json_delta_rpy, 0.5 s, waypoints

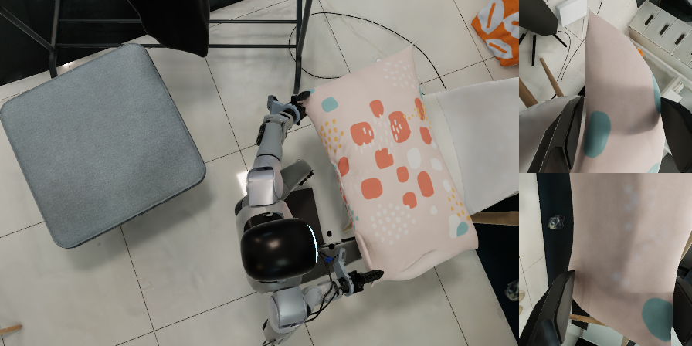R 283 -152 554, 94 5 -34, 32 19 93, 68. L 216 434 510, 70 47 -55, 18 63 76, 61. Camera -34 14 1878, 3 16 -99, 98 -21 0

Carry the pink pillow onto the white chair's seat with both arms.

{"right": {"position": {"x": 1.0, "y": 1.9, "z": 1.8}, "rotation": {"roll": 0.4, "pitch": -0.4, "yaw": 0.5}, "grip": 0.74}, "left": {"position": {"x": -2.2, "y": 0.5, "z": -1.5}, "rotation": {"roll": 0.5, "pitch": 0.8, "yaw": 0.1}, "grip": 0.63}}
